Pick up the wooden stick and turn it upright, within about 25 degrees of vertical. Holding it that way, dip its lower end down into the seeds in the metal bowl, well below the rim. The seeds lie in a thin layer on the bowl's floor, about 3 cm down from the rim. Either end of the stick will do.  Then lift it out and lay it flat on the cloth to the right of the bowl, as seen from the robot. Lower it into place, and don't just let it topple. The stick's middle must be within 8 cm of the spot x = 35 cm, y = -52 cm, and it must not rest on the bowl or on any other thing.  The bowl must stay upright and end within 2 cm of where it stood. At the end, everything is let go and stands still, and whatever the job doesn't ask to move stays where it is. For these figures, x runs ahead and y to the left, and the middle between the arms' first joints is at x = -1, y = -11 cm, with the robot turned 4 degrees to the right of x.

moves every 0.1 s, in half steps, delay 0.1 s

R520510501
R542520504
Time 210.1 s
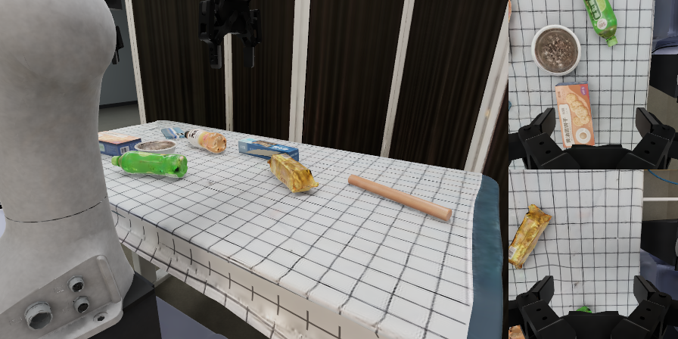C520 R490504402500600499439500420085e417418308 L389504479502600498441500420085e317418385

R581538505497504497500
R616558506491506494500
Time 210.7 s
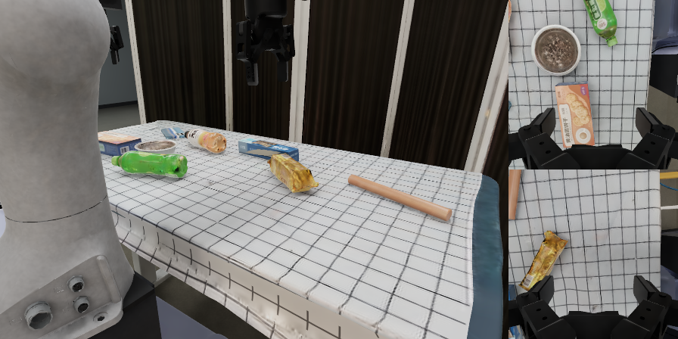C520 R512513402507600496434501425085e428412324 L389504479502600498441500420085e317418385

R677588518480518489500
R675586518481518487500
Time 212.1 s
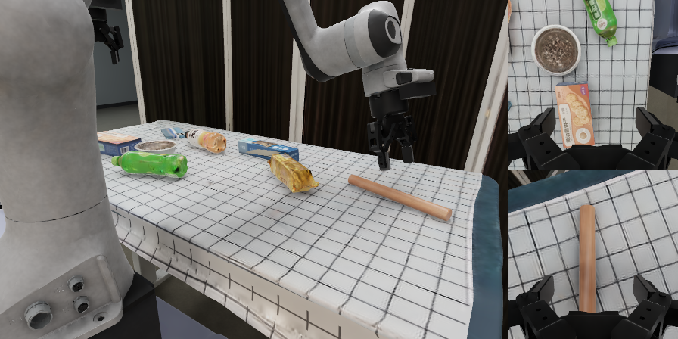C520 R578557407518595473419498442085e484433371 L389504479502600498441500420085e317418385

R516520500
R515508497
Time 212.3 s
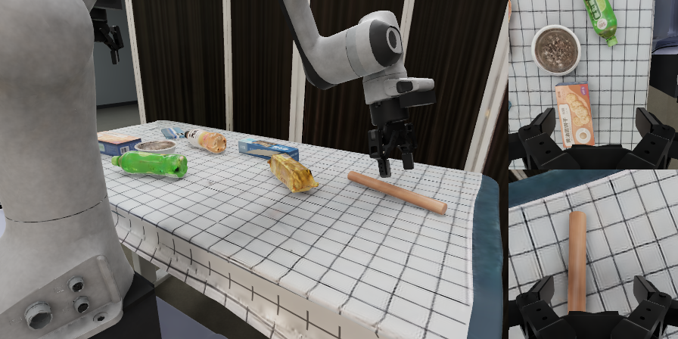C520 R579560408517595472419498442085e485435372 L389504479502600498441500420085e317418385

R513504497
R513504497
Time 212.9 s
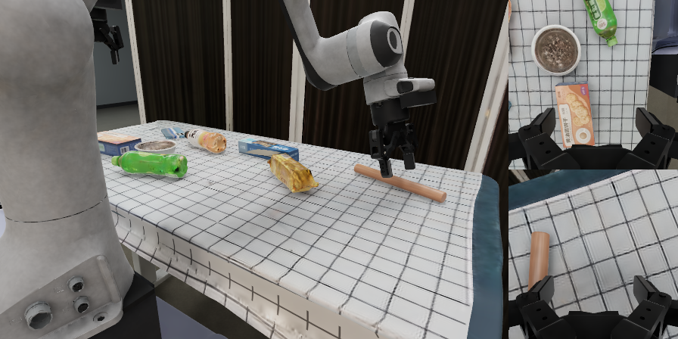C520 R580559408519594472419499442085e485435372 L389504479502600498441500420085e317418385

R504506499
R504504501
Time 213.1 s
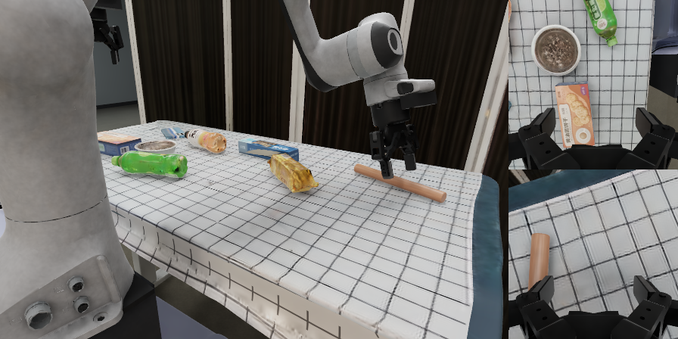C520 R580560407519594472419499442085e485435372 L389504479502600498441500420085e317418385

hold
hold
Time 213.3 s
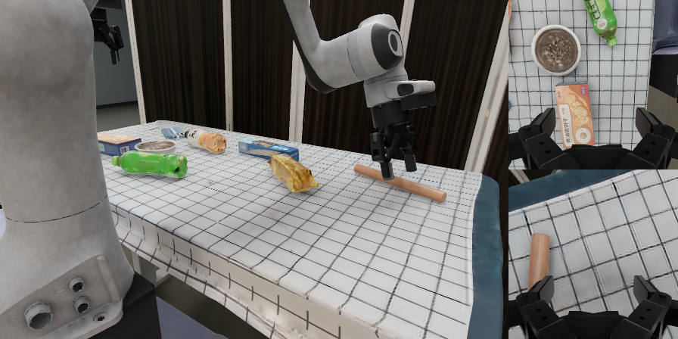C520 R581560407519594472419499442085e486436372 L389504479502600498441500420085e317418385

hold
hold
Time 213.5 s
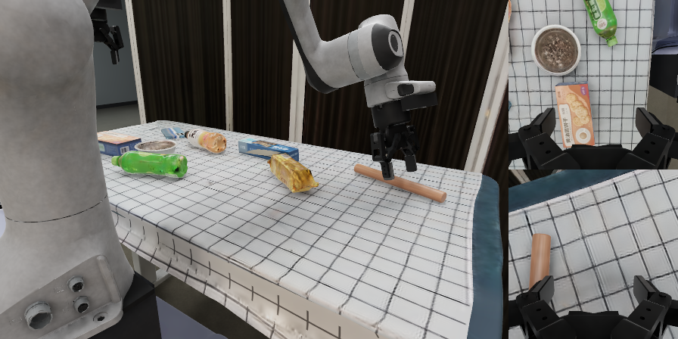C520 R581560408519594472419499442085e486436372 L389504479502600498441500420085e317418385

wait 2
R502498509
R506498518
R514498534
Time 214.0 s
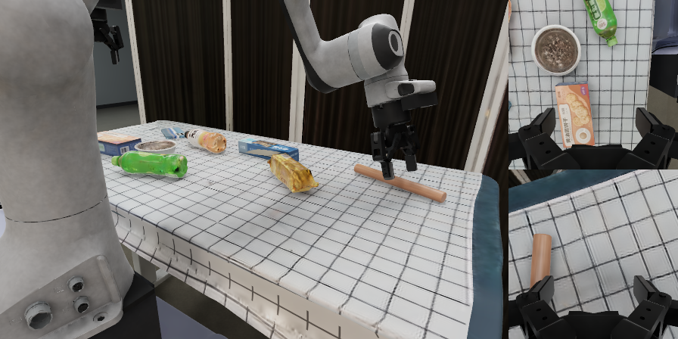C520 R581560408520594472419500442085e486436372 L389504479502600498441500420085e317418385

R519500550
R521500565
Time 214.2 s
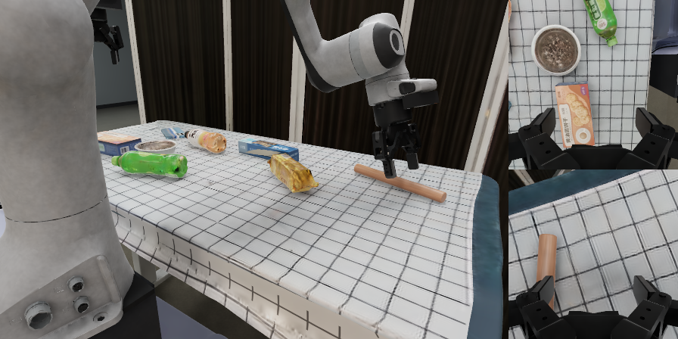C520 R584559411521594472419501442085e487437373 L389504479502600498441500420085e317418385

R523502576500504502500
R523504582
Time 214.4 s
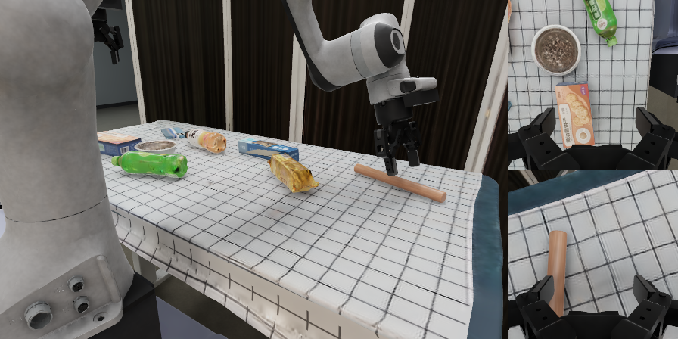C520 R585559414521594472419501441085e488439375 L389504479502600498441500420085e317418385

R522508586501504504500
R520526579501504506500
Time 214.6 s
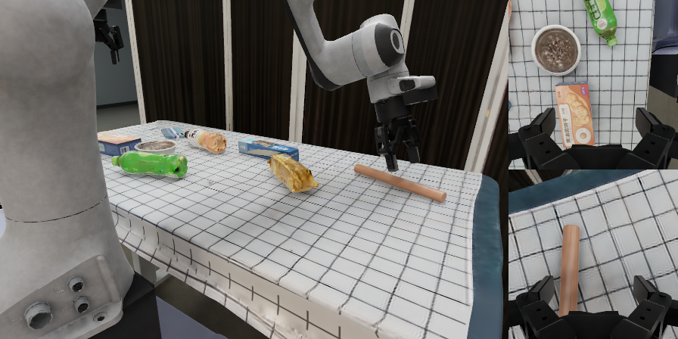C520 R588559419522593471419502442085e489442377 L389504479502600498441500420085e317418385

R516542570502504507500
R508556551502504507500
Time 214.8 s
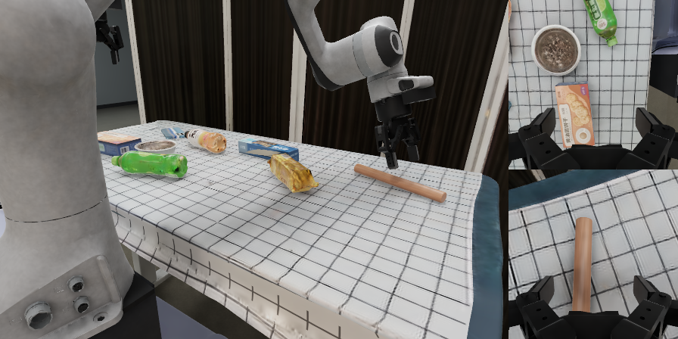C520 R590560424523593471419502442085e491446379 L389504479502600498441500420085e317418385

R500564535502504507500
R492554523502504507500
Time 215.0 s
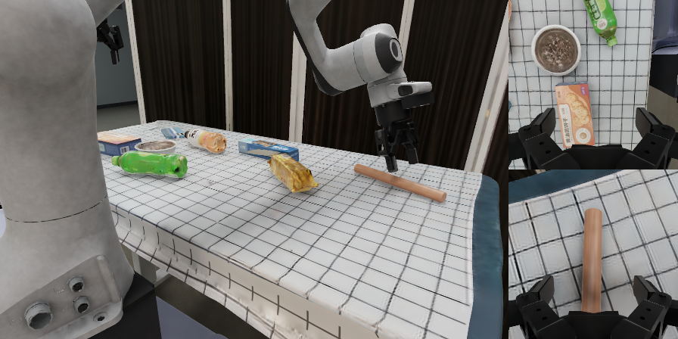C520 R591565426522593471419501442085e493450381 L389504479502600498441500420085e317418385

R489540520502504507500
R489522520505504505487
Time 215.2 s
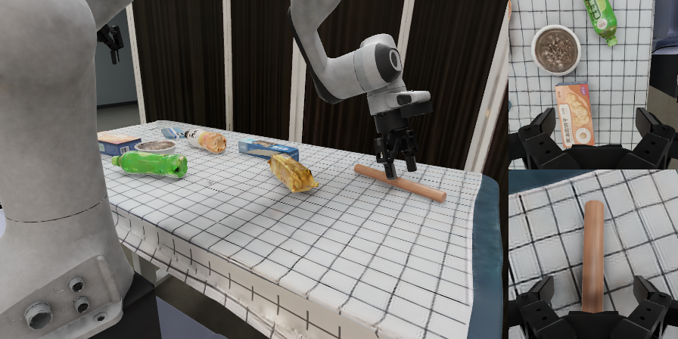C520 R591569426522593470419500442085e494453382 L389504479502600498441500420085e317418385

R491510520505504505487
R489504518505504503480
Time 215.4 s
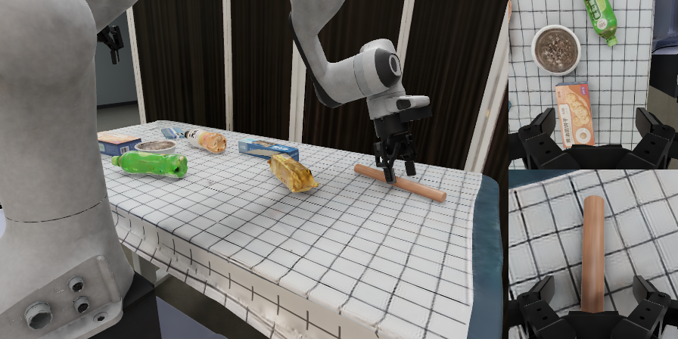C520 R591570426521593470418500442072e494454383 L389504479502600498441500420085e317418385

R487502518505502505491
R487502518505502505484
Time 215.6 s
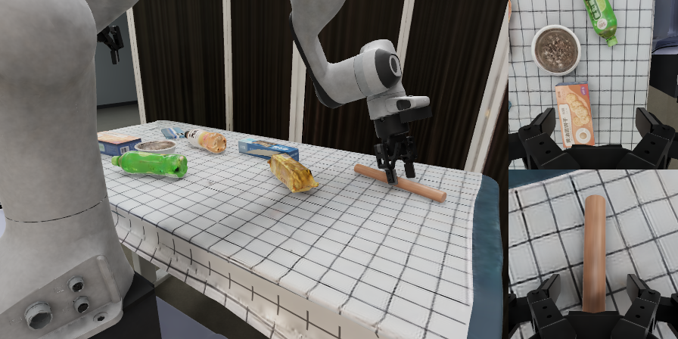C520 R592570426522593470418500442064e494455383 L389504479502600498441500420085e317418385

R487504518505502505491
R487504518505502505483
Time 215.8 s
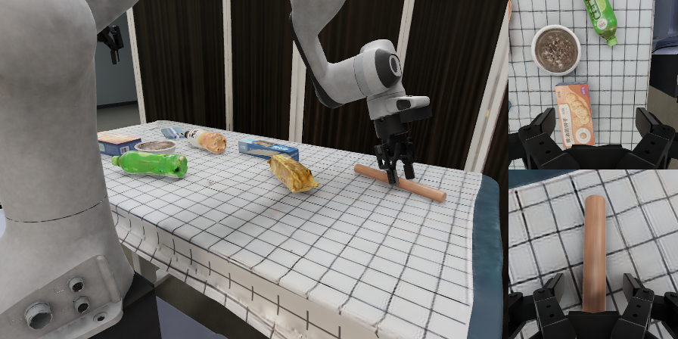C520 R592570426522593470418500442056e494455383 L389504479502600498441500420085e317418385

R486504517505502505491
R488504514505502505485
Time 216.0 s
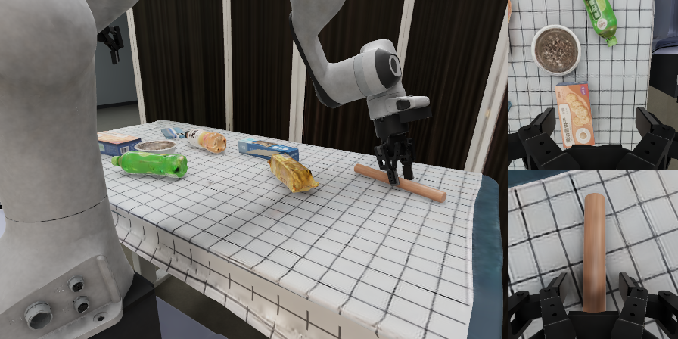C520 R591571427521593471418500443047e494455383 L389504479502600498441500420085e317418385

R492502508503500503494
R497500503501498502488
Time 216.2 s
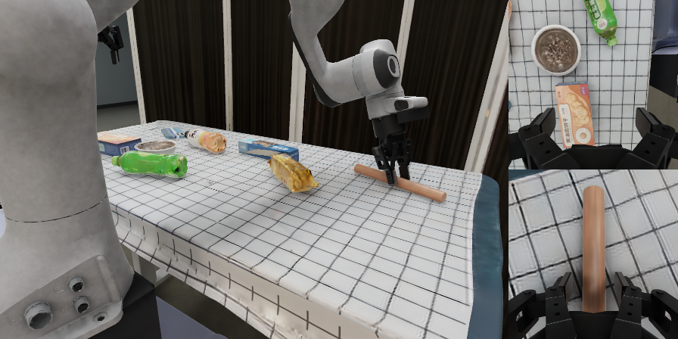C520 R590571429520594472417500444040e494455383 L389504479502600498441500420085e317418385

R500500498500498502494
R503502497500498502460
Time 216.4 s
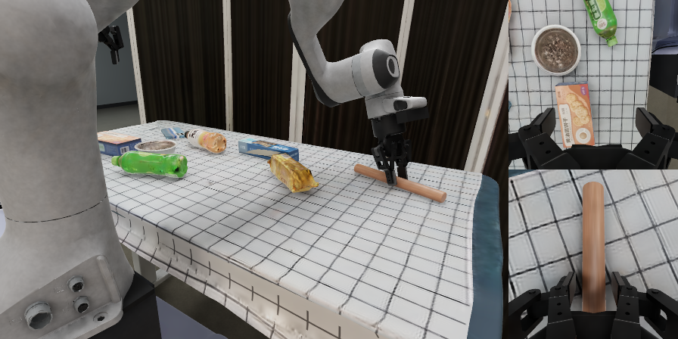C520 R590571429519594472417500444034e494455383 L389504479502600498441500420085e317418385

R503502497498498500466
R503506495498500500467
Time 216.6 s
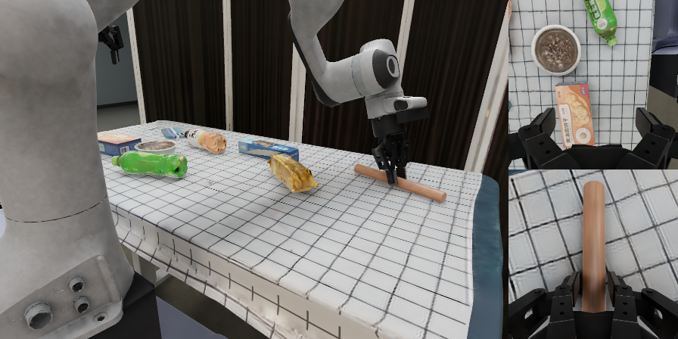C520 R590571429519594472418500443025e494455383 L389504479502600498441500420085e317418385

R501508494498500500475
R501508494498500500475
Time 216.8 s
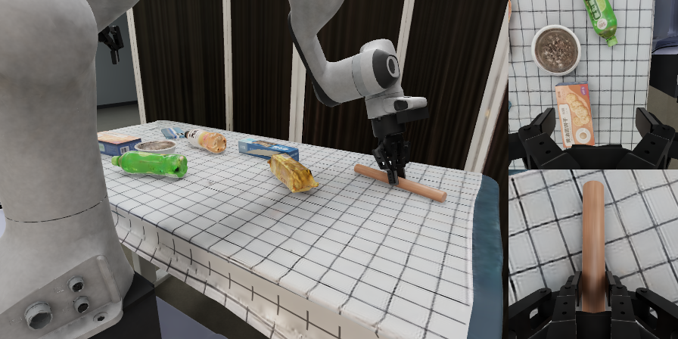C520 R589571430519594472418500443025e494455384 L389504479502600498441500420085e317418385

R501508494498500500475
R501508494
R501508494
R501508494
R501508494
R501508494
R501508494
R492488498
R481466504
R458428510
R438390516
R415350520503498505490
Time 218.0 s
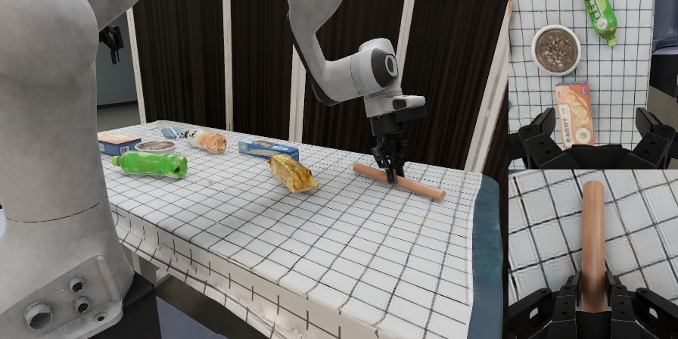C520 R588568431519594472418500442025e492453384 L389504479502600498441500420085e317418385

R397324518506496510490
R376322517513492522490
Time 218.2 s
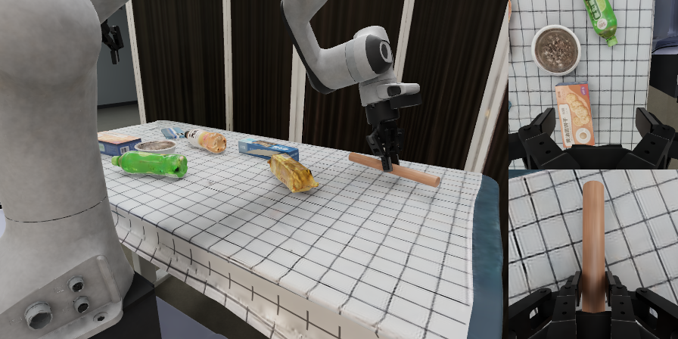C520 R584558435519594473419499442025e488447383 L389504479502600498441500420085e317418385

R364330516519486533490
R349354519525480541490
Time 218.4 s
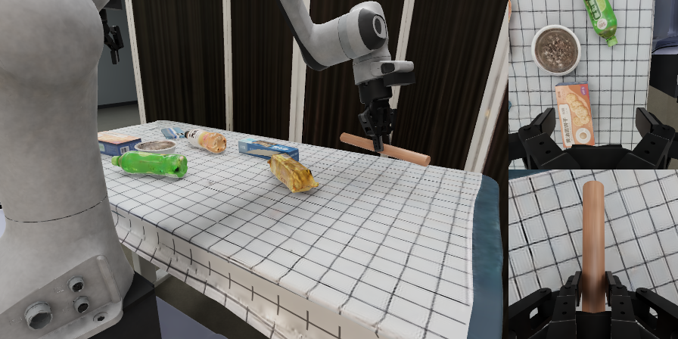C520 R576545438513596477420496440025e484439379 L389504479502600498441500420085e317418385

R344372522526478543490
R336398524528476544490
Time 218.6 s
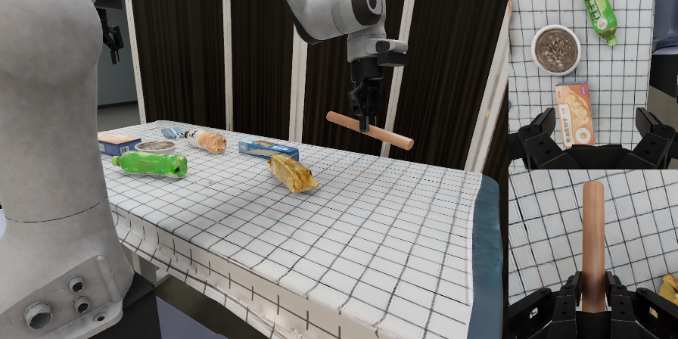C520 R565535441503599484424492435025e480433375 L389504479502600498441500420085e317418385

R329416526528476544490
R322440529528476544490
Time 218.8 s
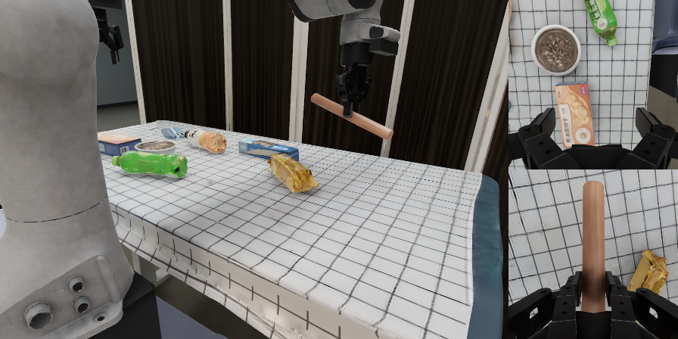C520 R554529445491599492430488430025e477429372 L389504479502600498441500420085e317418385

R318454530526474543490
R315466531526474543490
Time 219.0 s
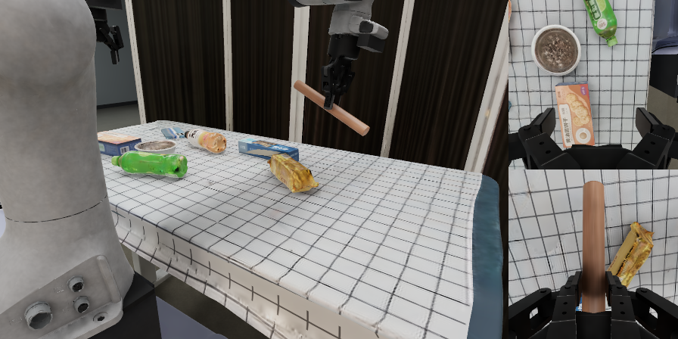C520 R542526450480598499436486425025e474426370 L389504479502600498441500420085e317418385

R315472531526474543490
R316476529526476543490
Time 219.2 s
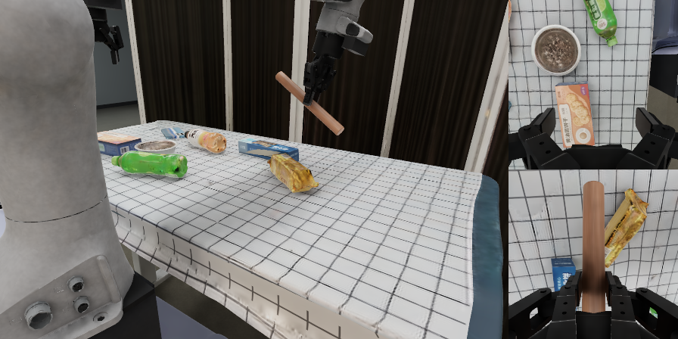C520 R529525455468595505443484420025e472425369 L389504479502600498441500420085e317418385

R318476528526476543490
R319476526525476541490
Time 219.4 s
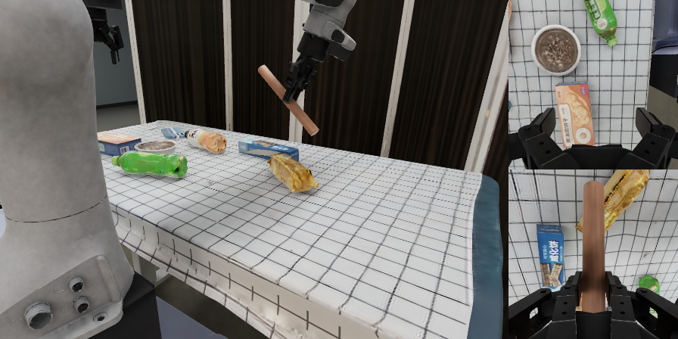C520 R516524459456589510450484415025e471424368 L389504479502600498441500420085e317418385

R319474526525476541490
R319474526525476541490
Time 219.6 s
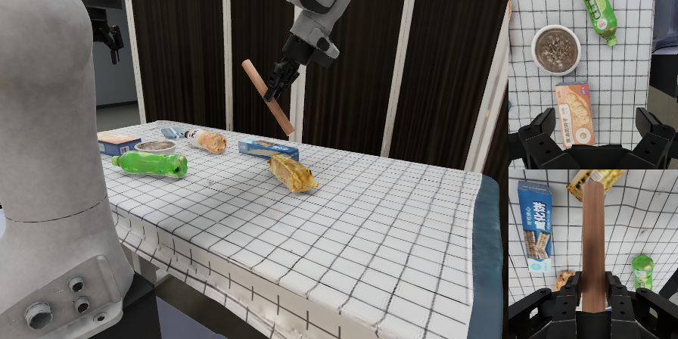C520 R503524464445583513457485411025e470424368 L389504479502600498441500420085e317418385

R321474524527476542490
R321476524527474542490
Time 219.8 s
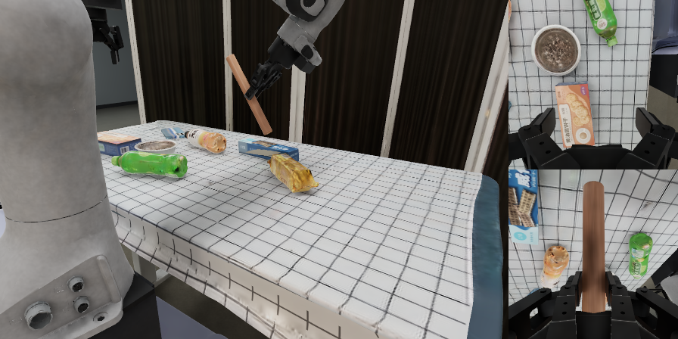C520 R490522468435575515464487408025e469423369 L389504479502600498441500420085e317418385

R323478525527474542490
R324482529525474541490
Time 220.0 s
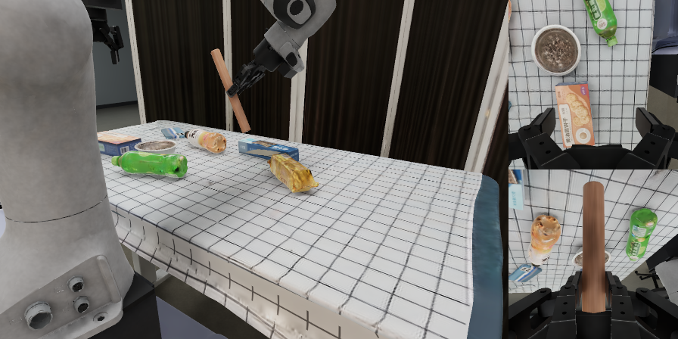C520 R477520471426565517471491405025e469424370 L389504479502600498441500420085e317418385

R325486534523476543490
R324490537518478535490
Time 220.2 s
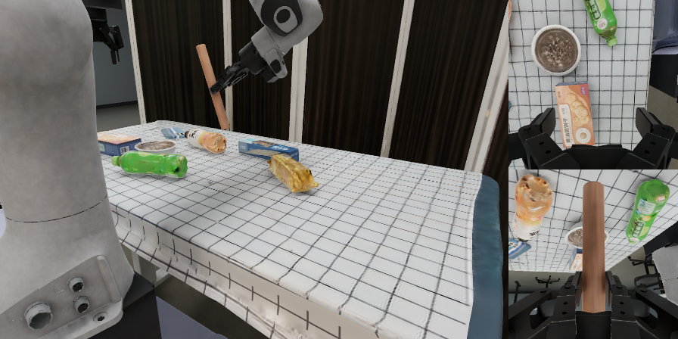C520 R465519475419556517477495403025e469425372 L389504479502600498441500420085e317418385

R324492537515482530490
R324500539510486519490
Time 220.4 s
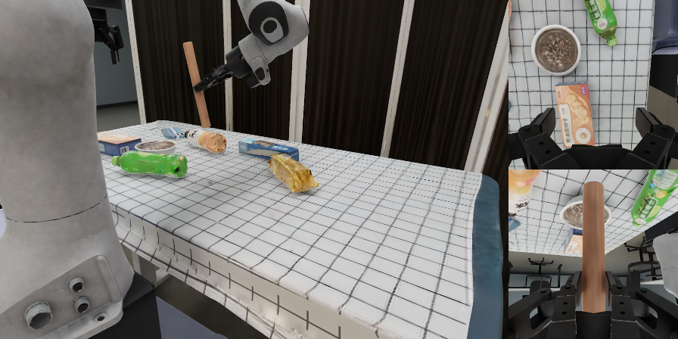C520 R452519479413547515482498402025e469426374 L389504479502600498441500420085e317418385

R326508540506492510490
R344528534
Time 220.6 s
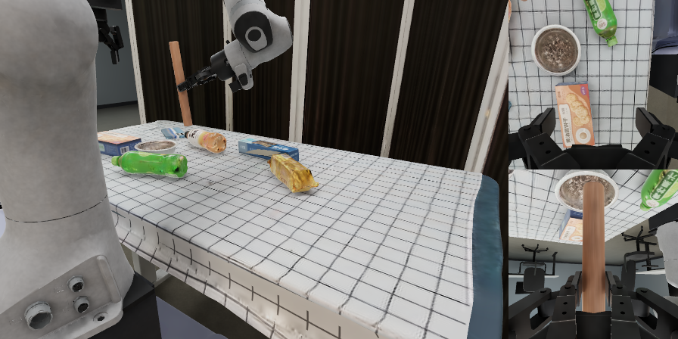C520 R440519484411542514484500401025e468427377 L389504479502600498441500420085e317418385

R360544526
R394552513
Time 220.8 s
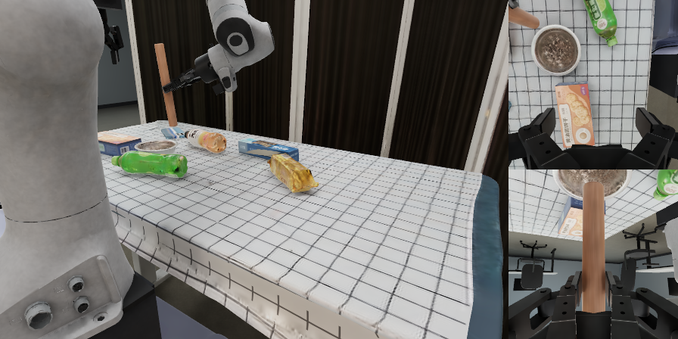C520 R429521487410542514485501401025e466428380 L389504479502600498441500420085e317418385

R423554504
R453542497
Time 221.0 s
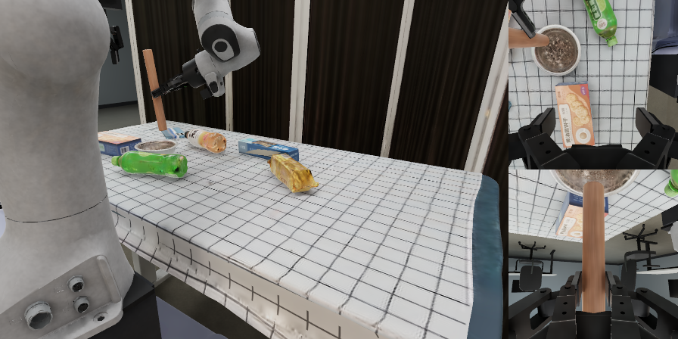C520 R422526489411543514485500401025e465430383 L389504479502600498441500420085e317418385

R472530495
R483512492
